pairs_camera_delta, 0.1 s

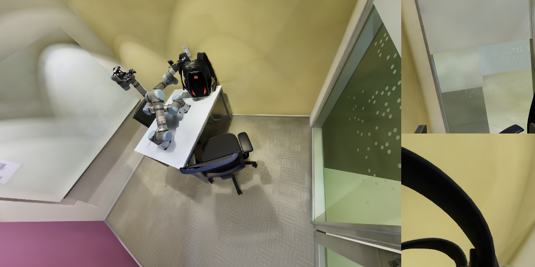R -171 -813 1301, 77 -54 -34, -19 31 -93, 12. L -646 -561 1159, 90 13 -41, -27 92 -28, 87. Camera 978, -42 -53 -74

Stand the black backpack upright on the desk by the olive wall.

R: position x=-3 y=-5 z=+10 rotation rx=+0.0 ry=-1.3 rz=-0.2 grip=+40 | L: position x=+0 y=+0 z=+0 rotation rx=-0.1 ry=+0.1 rz=+0.0
